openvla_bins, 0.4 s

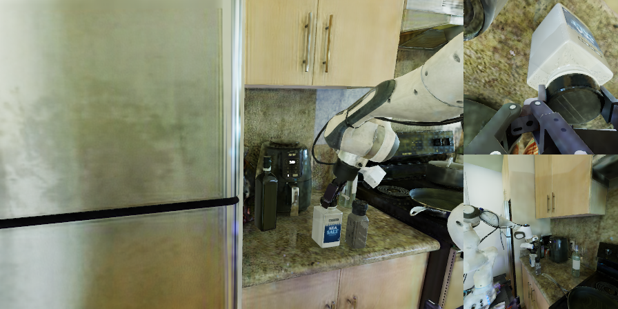R 338 169 864, -25 87 42, -65 16 -74, 55. Camera 530, 0 -98 -22

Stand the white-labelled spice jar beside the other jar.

130 139 129 128 126 127 40
